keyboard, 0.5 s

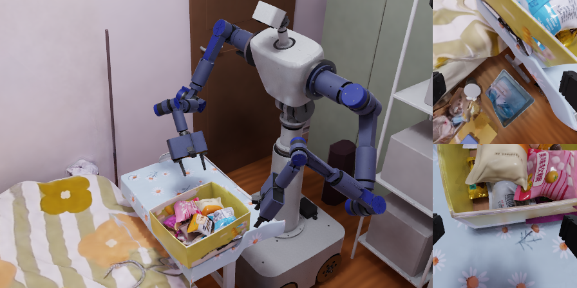R -90 1125 1456, 28 76 -58, -90 0 -44, 81. L 144 1102 1164, -42 91 4, 10 0 99, 82. Camera 1315, 0 56 83, 100 0 0

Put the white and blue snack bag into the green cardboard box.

R> a54 r5 w92
